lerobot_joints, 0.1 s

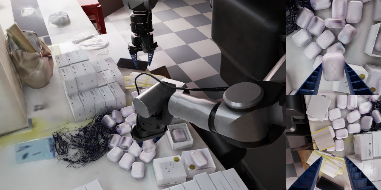R joints -76 -99 83 -124 81 -59 41, 283 -286 198, 0 17 -99, 100 0 0, 52. L joints -78 46 -82 -93 -96 -60 -67, 381 67 105, 3 -22 -98, -100 -6 -2, 46. Camera 583 626 871, -23 -71 -67, -95 31 0
{"right_j1.pos": -75.7, "right_j2.pos": -98.8, "right_j3.pos": 83.1, "right_j4.pos": -123.7, "right_j5.pos": 81.4, "right_j6.pos": -59.0, "right_j7.pos": 41.3, "right_grip.pos": 52, "left_j1.pos": -78.0, "left_j2.pos": 46.4, "left_j3.pos": -81.8, "left_j4.pos": -92.6, "left_j5.pos": -96.0, "left_j6.pos": -59.6, "left_j7.pos": -66.9, "left_grip.pos": 46}

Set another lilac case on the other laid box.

{"right_j1.pos": -75.7, "right_j2.pos": -98.8, "right_j3.pos": 83.1, "right_j4.pos": -123.7, "right_j5.pos": 81.4, "right_j6.pos": -59.0, "right_j7.pos": 41.3, "right_grip.pos": 52, "left_j1.pos": -76.0, "left_j2.pos": 56.0, "left_j3.pos": -83.9, "left_j4.pos": -104.1, "left_j5.pos": -98.9, "left_j6.pos": -59.8, "left_j7.pos": -69.9, "left_grip.pos": 40}
